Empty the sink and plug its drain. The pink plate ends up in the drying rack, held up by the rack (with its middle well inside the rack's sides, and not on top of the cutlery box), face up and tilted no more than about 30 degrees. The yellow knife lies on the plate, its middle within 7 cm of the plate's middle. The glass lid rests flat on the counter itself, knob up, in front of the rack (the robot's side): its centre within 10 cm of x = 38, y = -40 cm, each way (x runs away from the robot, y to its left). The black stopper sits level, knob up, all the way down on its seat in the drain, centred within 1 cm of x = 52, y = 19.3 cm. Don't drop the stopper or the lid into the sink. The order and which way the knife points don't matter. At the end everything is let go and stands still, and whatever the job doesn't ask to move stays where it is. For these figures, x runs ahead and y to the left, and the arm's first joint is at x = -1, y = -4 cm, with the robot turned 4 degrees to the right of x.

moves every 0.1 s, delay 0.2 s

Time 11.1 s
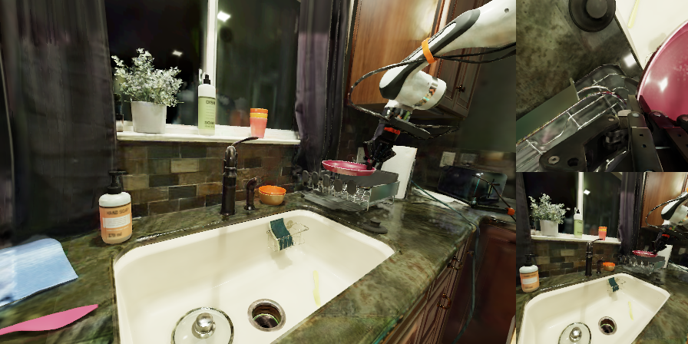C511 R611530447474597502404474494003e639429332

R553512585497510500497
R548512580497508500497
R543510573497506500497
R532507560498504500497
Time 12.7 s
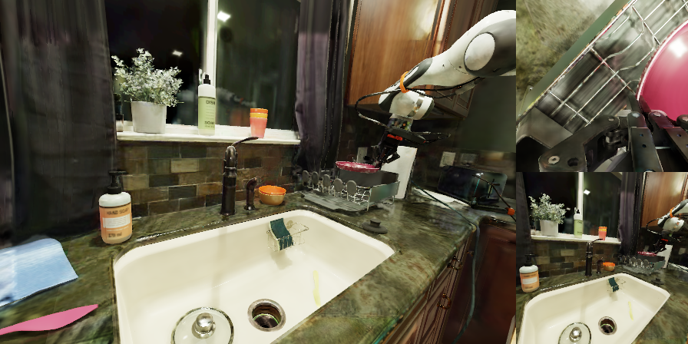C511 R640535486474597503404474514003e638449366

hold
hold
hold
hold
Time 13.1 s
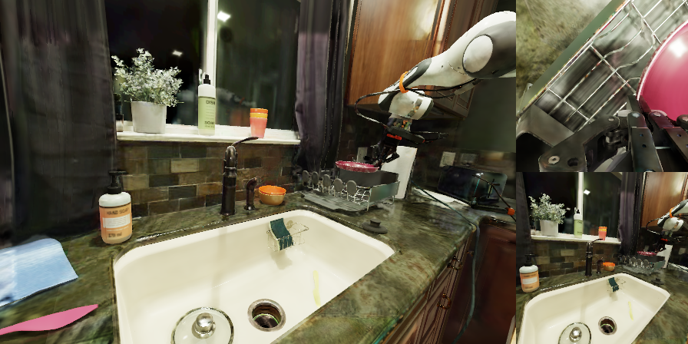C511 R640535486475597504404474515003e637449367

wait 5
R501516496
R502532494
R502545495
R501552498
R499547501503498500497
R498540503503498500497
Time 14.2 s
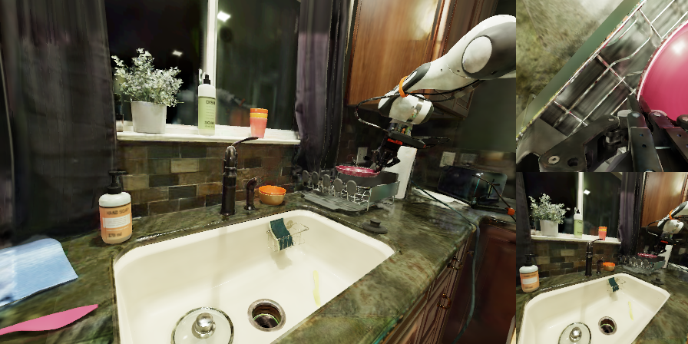C511 R641542484474597502405474517003e637450367

R498528504503498500497
R499519504503498500497
R499510504503498500497
R499506504503497500497
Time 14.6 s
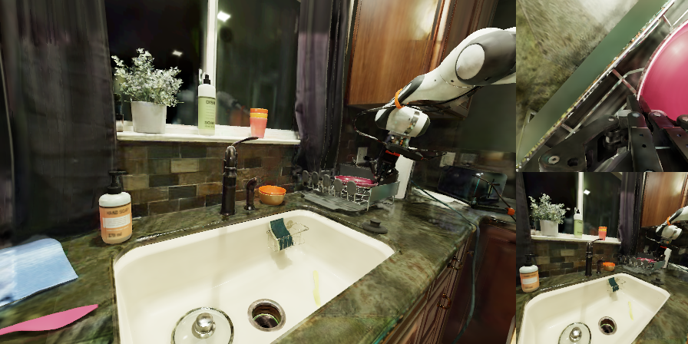C511 R641553484474597501405474517003e637452370

R499504504503497500497
R499504504503498500497
R499504504503498500497
R499504504503498500497
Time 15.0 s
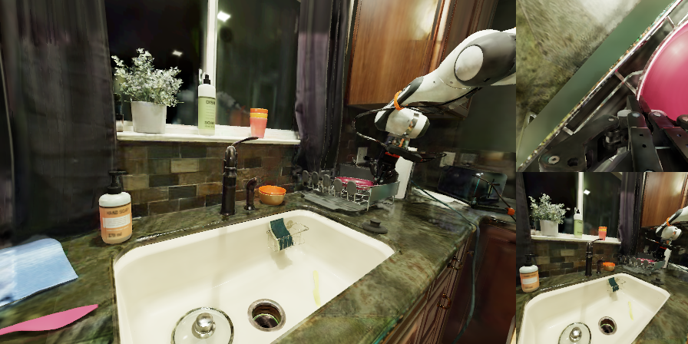C511 R641554484474597501405475517003e637453370

R499503503503498500497
R500503502
hold
hold
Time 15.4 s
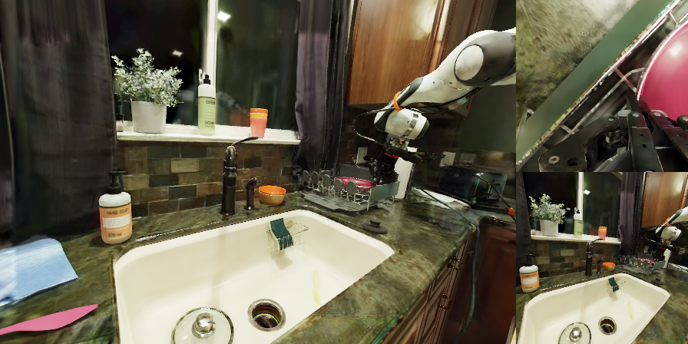C511 R640555485475597503404474515003e637453370

hold
hold
hold
hold
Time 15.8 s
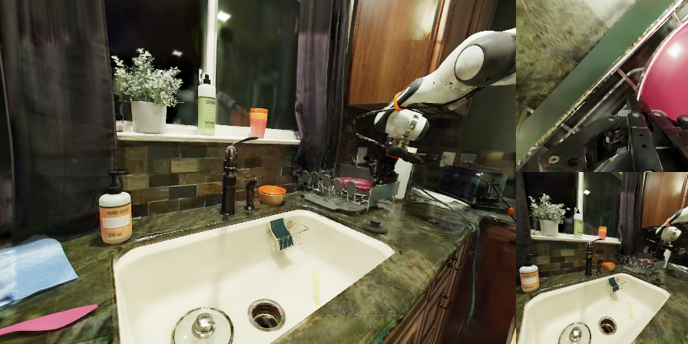C511 R641555485474597504404474514003e637453370

R500499499500500500525
R500499499500500500525
R500499499500500500523
R500499499500500500514
R500499499500500500505
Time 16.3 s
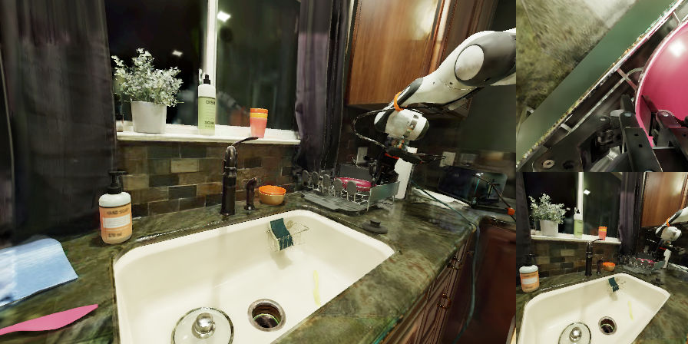C511 R641555485474597504404474514019e637453370

hold
hold
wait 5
R503488500
R506476499
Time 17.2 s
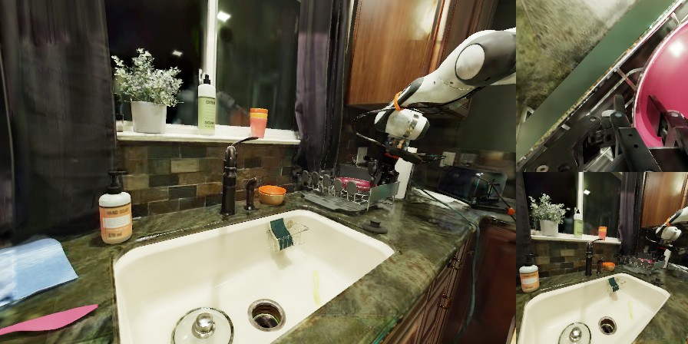C511 R641555485474597504404474514028e637452370

R507458492499499499534
R508445484499499499534
R496448461498495496530
R483457440497491493522
R470471422496489491513
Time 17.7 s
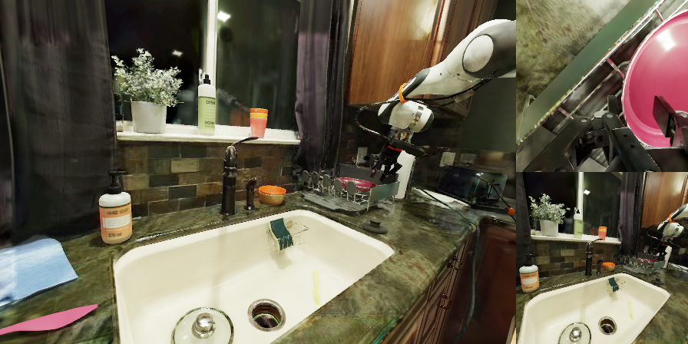C511 R641545484474596506404473512045e637448365

R462480413496488490500
R462492411497488490500
R464501413499489490500
R467518417500489490500
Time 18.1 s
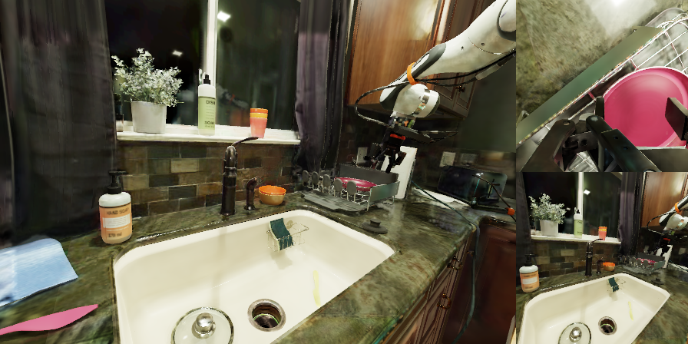C511 R632535466480598501402480500063e637437350

R469531423500489490500
R472544430500489490500
R475552438501489490500
R480551448501490491500
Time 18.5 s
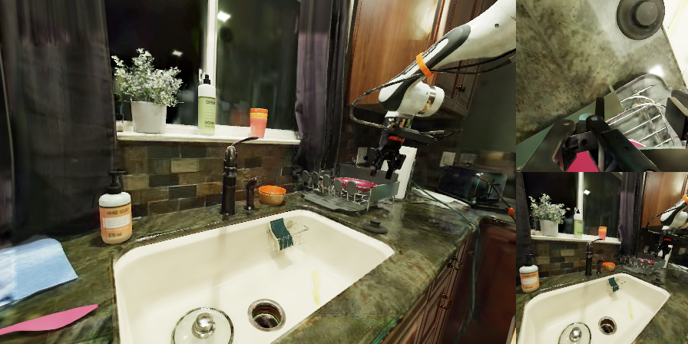C511 R619540442489599497402489486063e638430334

R483547456501492492500
R488534469501494493500
R492523480502497495500
R498510492502499496500
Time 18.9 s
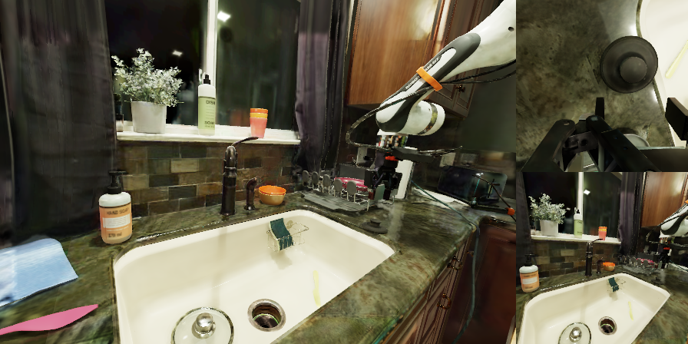C511 R611556425497600495404496473063e638428329

R502502500502501497500
R504497505502502498500
R504495507501502498500
R503495507501502498500
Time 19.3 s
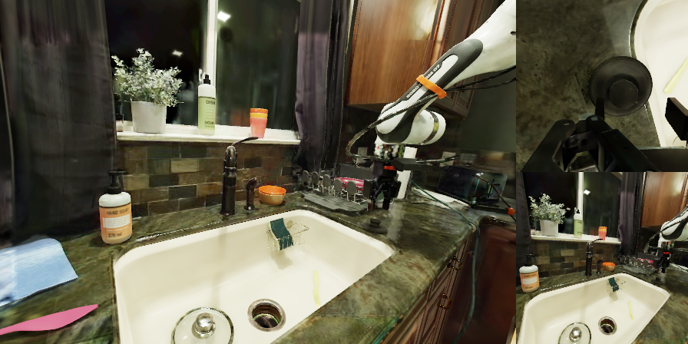C511 R609562420500600496405498470063e637428329

R504495507501502498500
R503496507
R502497506
R502498505
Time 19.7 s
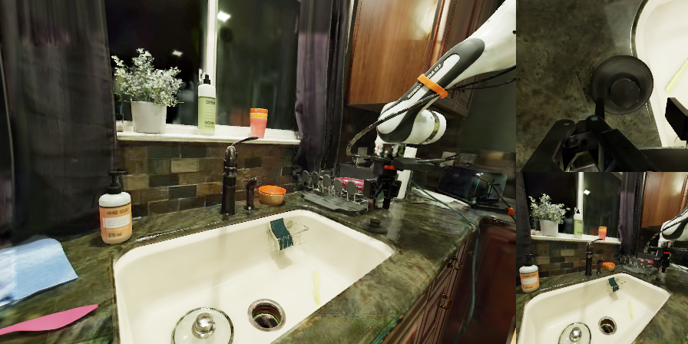C511 R609561420500600496405499470062e637428329

R501499503
hold
hold
hold
